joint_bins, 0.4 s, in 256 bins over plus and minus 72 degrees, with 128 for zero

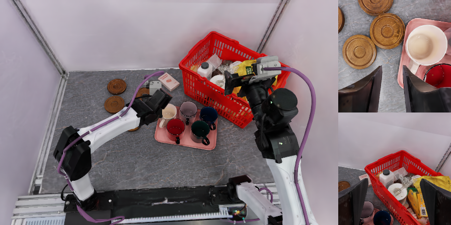R joints 10 49 73 -16 2 -7, 294 -262 481, 98 14 12, 13 -98 12, 84. L joints -48 104 85 -38 -34 -35, 353 33 168, 73 3 -68, -2 -100 -6, 31. Camera -138 -13 967, 51 -3 -86, -5 -100 1

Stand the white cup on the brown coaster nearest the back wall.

128 128 128 128 128 128 255 128 134 130 130 129 127 89
